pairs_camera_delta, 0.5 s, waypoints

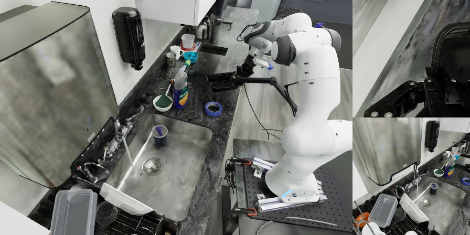R 408 -244 1300, -39 76 53, -88 -13 -45, 13. Camera 867, 0 -69 -73

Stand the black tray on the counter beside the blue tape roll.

position x=+9 y=+23 z=+16 rotation rx=-0.5 ry=+0.5 rz=-1.1 grip=-13
